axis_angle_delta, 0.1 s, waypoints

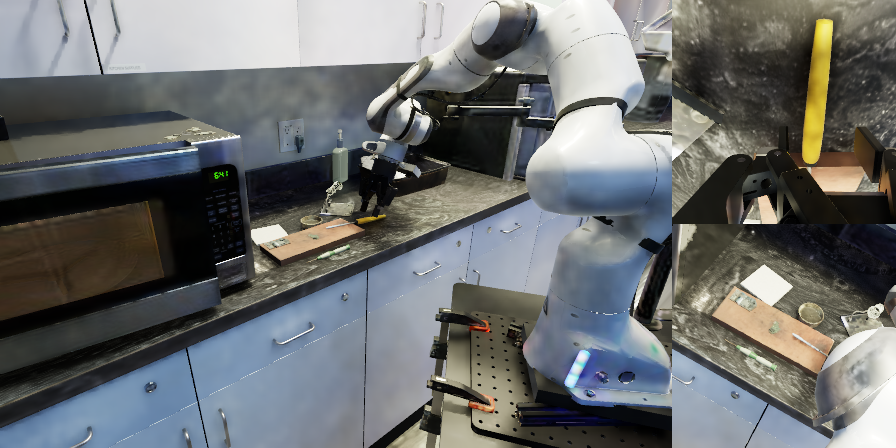R 452 -475 41, 24 35 -91, -82 58 0, 52. Camera 232 610 496, 26 -87 -41, -96 -28 -1

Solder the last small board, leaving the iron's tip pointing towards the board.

position: 0.3 0.0 -1.7; rotation: 0.85 -0.50 0.19 1.9; gripper: 5.1
